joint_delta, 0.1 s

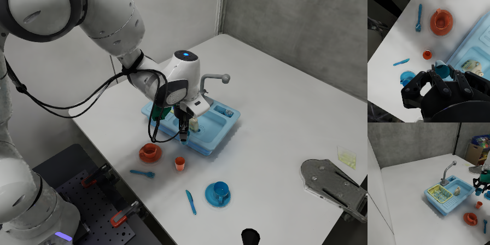R joints 2 20 -4 -135 2 153 44, 504 -18 169, -3 0 -100, 73 69 -2, 41. Camera 98 -436 878, 47 48 -74, 72 -69 1

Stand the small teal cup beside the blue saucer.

R465501499477505537441460
